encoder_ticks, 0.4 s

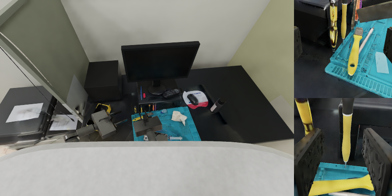R joints 111 -99 -144 -64 -49 39 70, 479 31 108, 89 26 -37, 29 -96 1, 33. L joints -83 -61 144 -94 2 -5 -14, 441 164 135, 54 -78 -32, -82 -57 1, 69. Torso joints 371. Base. Camera 63 0 909, 56 0 -83, 0 -100 0
3316,923,405,1315,1489,2487,2846,33,1107,1354,3686,975,2076,1991,1892,69,371,0,0,2048

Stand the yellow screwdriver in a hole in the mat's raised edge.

3261,952,411,1195,1516,2527,2767,33,1107,1354,3686,975,2076,1991,1892,70,371,0,0,2048
